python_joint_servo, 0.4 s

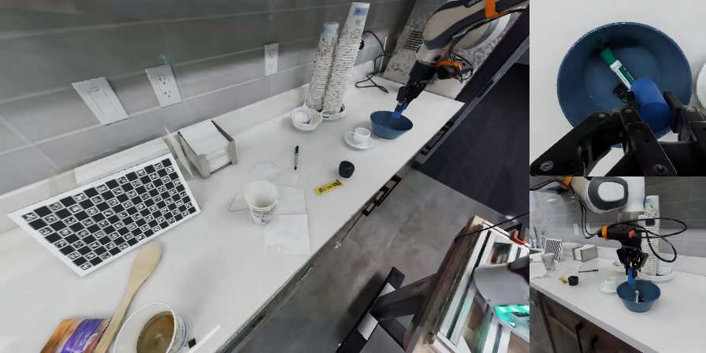R joints -22 18 -11 -106 5 124 -25, 529 -338 141, 1 1 -100, 18 98 1, 30. Camera 321 555 495, 52 -43 -74, -62 -78 1
arm.servo_j([-0.388, 0.309, -0.201, -1.855, 0.085, 2.166, -0.431])
arm.gripper.move(0.030)

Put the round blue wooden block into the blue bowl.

arm.servo_j([-0.378, 0.327, -0.211, -1.837, 0.083, 2.166, -0.427])
arm.gripper.move(0.000)
